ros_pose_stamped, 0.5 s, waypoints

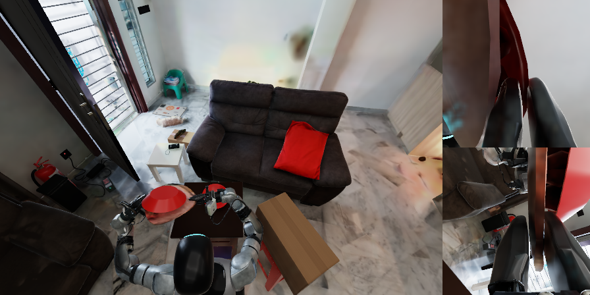R 275 49 1090, -3 100 -2, 39 3 92, 11. L 276 235 1140, 28 -78 56, 41 63 67, 7. Camera -117 -65 1808, 70 -4 -71, -8 -100 -2
right_pose: {position: {x: 0.2753, y: 0.0494, z: 1.0901}, orientation: {x: -0.132, y: -0.703, z: -0.683, w: 0.150}}
right_gripper: {position: 0.0113}
left_pose: {position: {x: 0.2763, y: 0.2353, z: 1.1398}, orientation: {x: 0.412, y: 0.220, z: -0.128, w: 0.875}}
left_gripper: {position: 0.0066}

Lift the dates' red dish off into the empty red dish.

right_pose: {position: {x: 0.2582, y: 0.0421, z: 1.1294}, orientation: {x: -0.020, y: -0.721, z: -0.692, w: 0.037}}
right_gripper: {position: 0.0000}
left_pose: {position: {x: 0.2492, y: 0.2309, z: 1.1550}, orientation: {x: 0.402, y: 0.086, z: -0.063, w: 0.909}}
left_gripper: {position: 0.0000}
